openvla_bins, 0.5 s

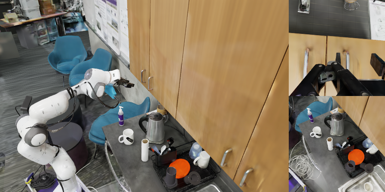R -96 -85 1443, 66 12 74, -63 -44 64, 57. Camera 1341, 0 -82 -57

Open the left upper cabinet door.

128 127 129 129 129 128 165
